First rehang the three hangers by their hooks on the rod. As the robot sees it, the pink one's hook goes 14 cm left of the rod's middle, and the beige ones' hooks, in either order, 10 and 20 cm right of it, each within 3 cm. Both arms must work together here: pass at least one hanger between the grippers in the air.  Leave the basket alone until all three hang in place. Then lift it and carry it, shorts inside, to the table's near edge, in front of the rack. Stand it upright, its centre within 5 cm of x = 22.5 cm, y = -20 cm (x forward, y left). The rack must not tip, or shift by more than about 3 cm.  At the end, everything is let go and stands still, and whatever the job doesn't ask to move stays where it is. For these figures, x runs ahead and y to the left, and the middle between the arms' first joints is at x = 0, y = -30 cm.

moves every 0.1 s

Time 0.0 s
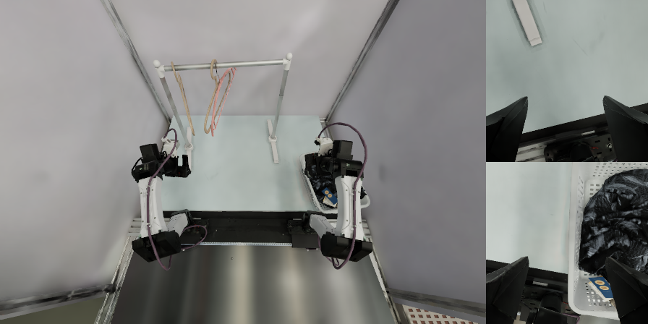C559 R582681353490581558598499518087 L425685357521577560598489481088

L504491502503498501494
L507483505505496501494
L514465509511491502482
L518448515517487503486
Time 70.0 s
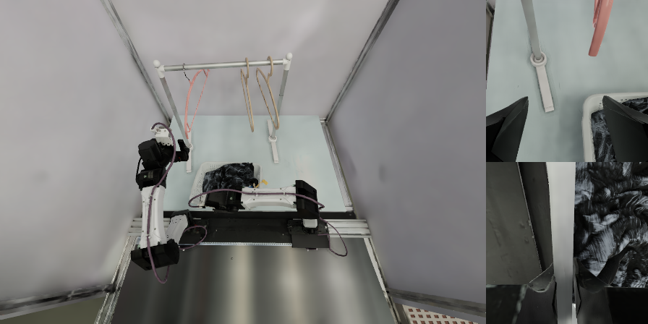C559 R481712319469592525507476597012 L425664376511539591599494490087

R490502541526499502490
R498508541525501501490
R502512540523502500490
R504515539521503499490
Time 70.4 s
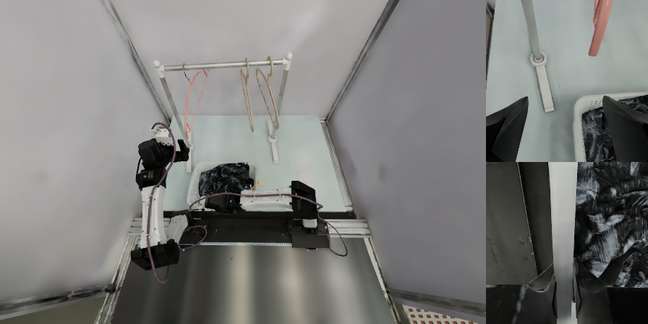C559 R478718320464590525504475597012 L425664376511539591599494490087

R504510537517503500490
R504505535514503500490
R504501533512502501490
R505501532509502501490
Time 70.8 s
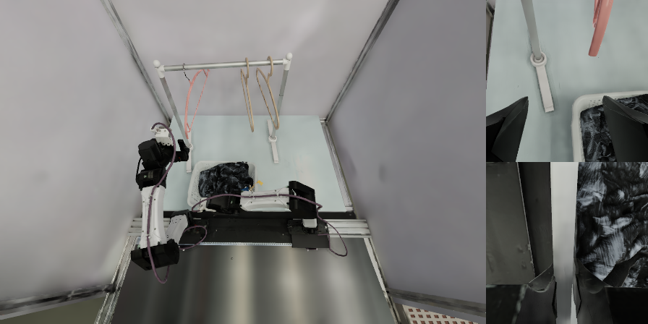C559 R477722321461589524502475597012 L425664376511539591599494490087

R505503529507502501490
R506503525504502502490
R507502523505502501490
R508501522506503500490
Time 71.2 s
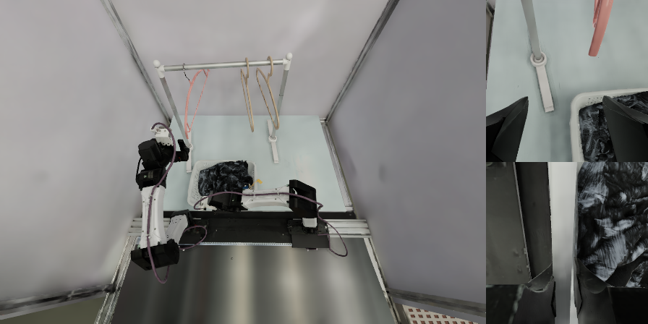C559 R477723322459588521501477597013 L425664376511539591599494490087

R508501521507503499490
R508501521507504498490
R508501521507504498490
R508501521507504498490
R508501521507504498490
R508501521507504498490
R510496522507504498490
R512491523507504498490
R517490526507504498490
R522489529507504498490
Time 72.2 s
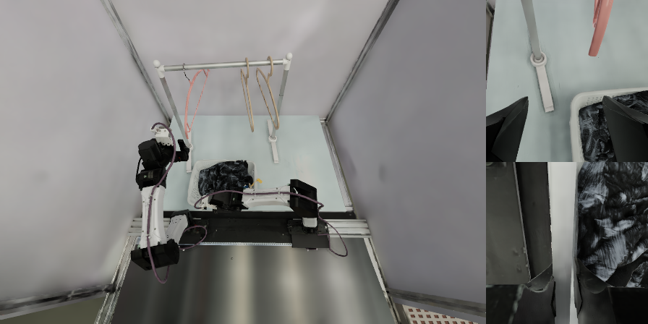C559 R477722322458588520501478598013 L425664376511539591599494490087

R526492531508504498490
R529497532509505497490
R526502530510506496490
R523507529510507495490
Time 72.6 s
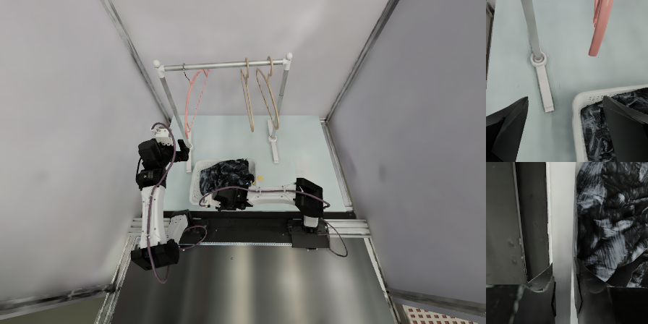C559 R479721324455588517498480598013 L425664376511539591599494490087

R520506528510508495490
R519505527510508495490
R519504527510508494490
R519504527510509494490
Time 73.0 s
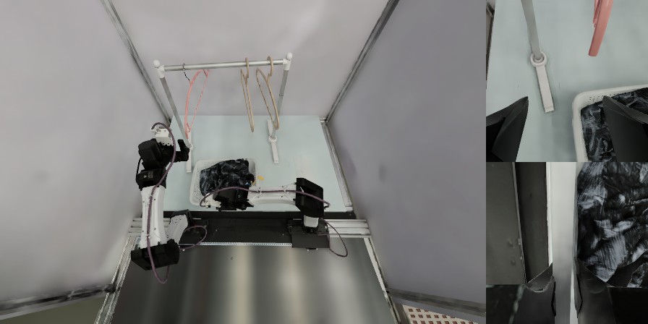C559 R480721324454587517498480598013 L425664376511539591599494490087

R519504527510509494490
R519504527510509494490
R519504526509508494490
R519503524509508494490
R519503523509508494490
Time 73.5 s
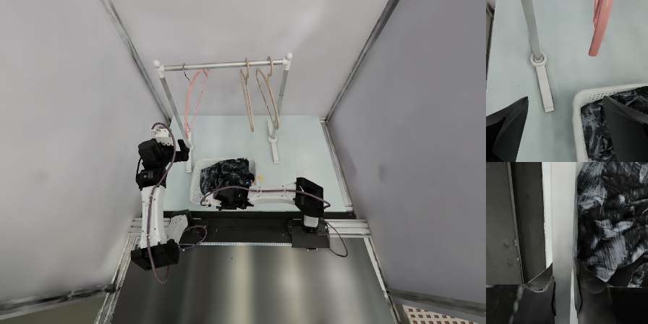C559 R480722325454587518498479598013 L425664376511539591599494490087

R519503522509508494490
R518503521509508494490
R518502520509508493490
R518502520509508493490
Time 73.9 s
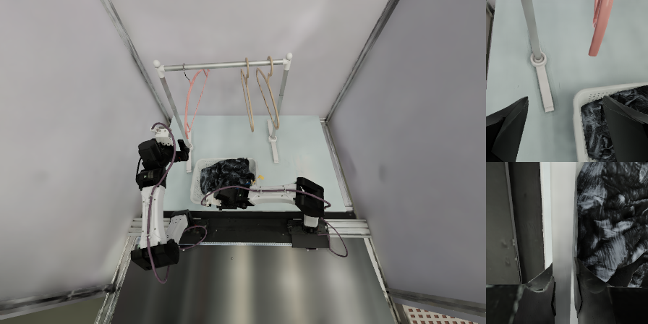C559 R480722326453587518498479598013 L425664376511539591599494490087

R518502520509508493523
R517502519508508493523
R516501518508507494521
R503494516511503498500
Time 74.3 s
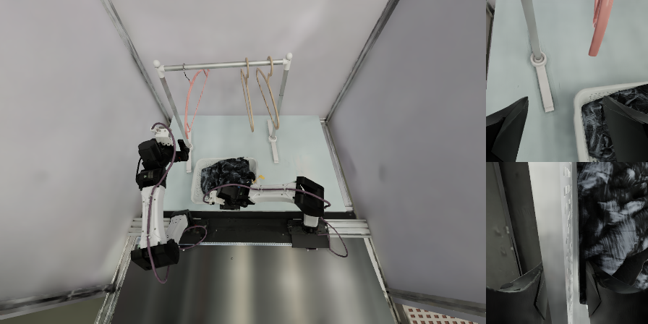C559 R485725326460590517503483598035 L425664376511539591599494490087

R495491515512501501500
R494490515512500501500
R494491514511500502500
R494491513509500502500
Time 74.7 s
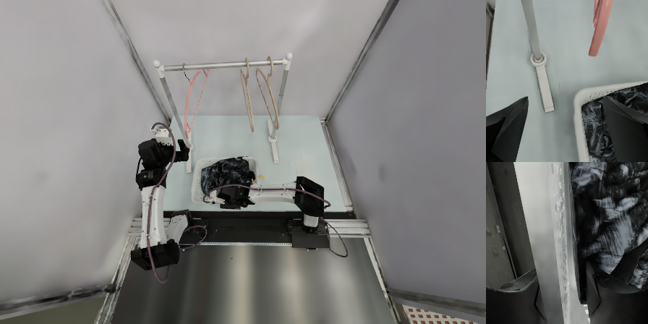C559 R486724329462590522504478597035 L425664376511539591599494490087

R493492510507500502500
R493493507505500502500
R493494504503500503500
R493495502501500503500
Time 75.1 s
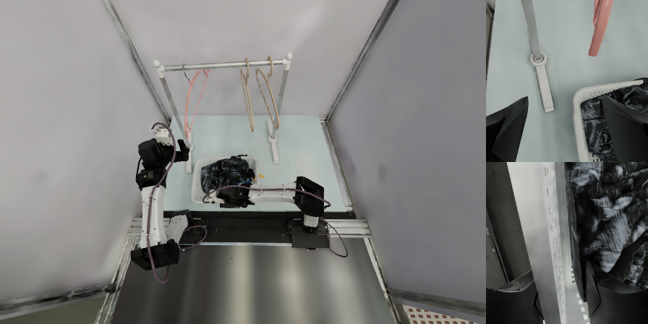C559 R486723331462589527504472596035 L425664376511539591599494490087

R494496500
R496497499
R497498499
hold
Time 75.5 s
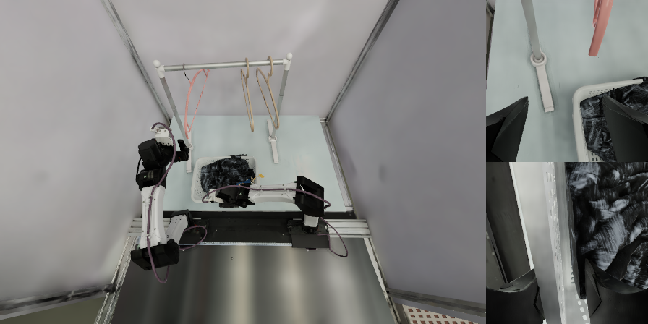C559 R485723331461588528504472596035 L425664376511539591599494490087

hold
hold
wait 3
R502499493498497501500
R503498488496494502500
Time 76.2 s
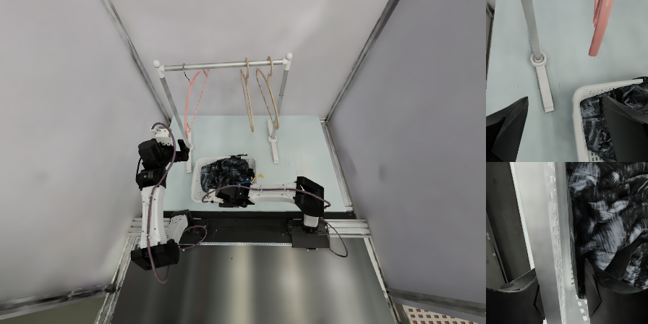C559 R484722331460587527504472596035 L425664376511539591599494490087

R509488483495493502500
R517478479495492501500
R525467478496494500500
R533463477496495497500
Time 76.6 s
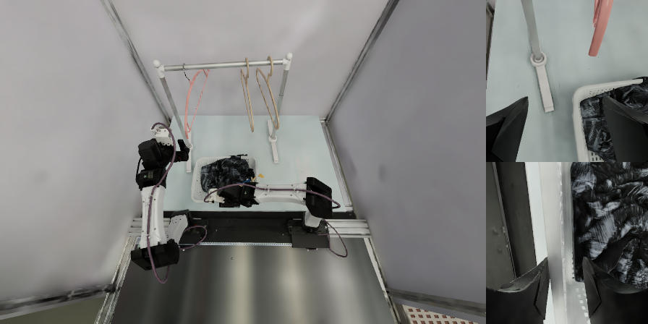C559 R485713328452585524502474597035 L425664376511539591599494490087

R544462480495500496509
R550461484494504497509
R558458492493512501525
R565456498492519504519
